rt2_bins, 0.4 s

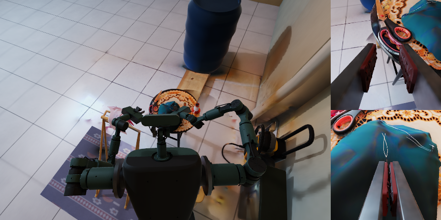R 535 -81 67, 60 37 -71, 53 -85 0, 1. L 526 163 103, 61 -50 -61, -63 -78 0, 21. Camera -110 -21 1241, 49 0 -87, -3 -100 -2

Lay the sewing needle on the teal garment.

0 125 129 122 128 128 128 255 128 128 128 128 128 128 195
